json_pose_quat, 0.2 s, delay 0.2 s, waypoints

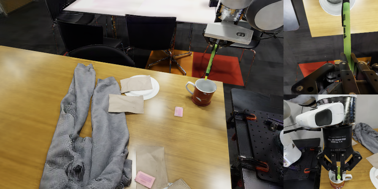R 338 -261 235, -2 -32 -95, 99 -12 2, 11. Camera 475 416 605, 17 -68 -72, -97 -24 0
{"arm": {"position": [0.338, -0.261, 0.235], "rotation": [0.115, 0.740, 0.653, -0.112], "gripper": 0.011}}

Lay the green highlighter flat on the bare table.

{"arm": {"position": [0.340, -0.208, 0.215], "rotation": [0.065, 0.753, 0.652, -0.057], "gripper": 0.000}}
